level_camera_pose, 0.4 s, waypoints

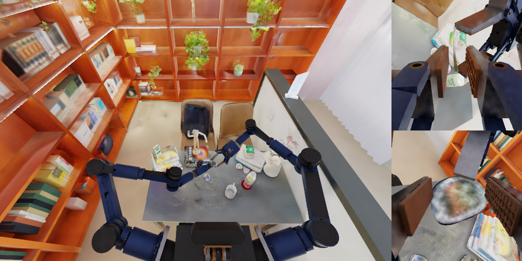R 115 890 499, -76 36 -54, -64 -53 56, 52. L 88 886 482, 65 46 60, 61 -79 -6, 17. Camera 1256, -1 75 66, 100 2 0
R529723375424536446436447556052 L522722370565546560561421494017

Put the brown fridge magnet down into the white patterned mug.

R529723375424536447436447556049 L522722370565547560561421495000
